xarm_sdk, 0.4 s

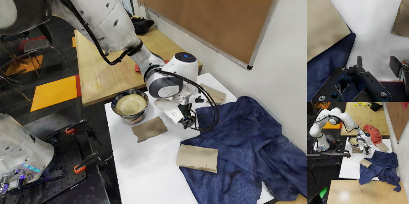R 596 -171 88, 0 0 -100, -7 100 0, 55. Camera 299 -502 683, 32 63 -71, 85 -52 -9
arm.set_servo_cartesian([596.0, -170.9, 88.3, -179.8, 0.0, -176.1])
arm.set_gripper_position(531)

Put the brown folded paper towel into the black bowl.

arm.set_servo_cartesian([561.2, -263.6, 90.6, -179.8, 0.0, -216.4])
arm.set_gripper_position(524)
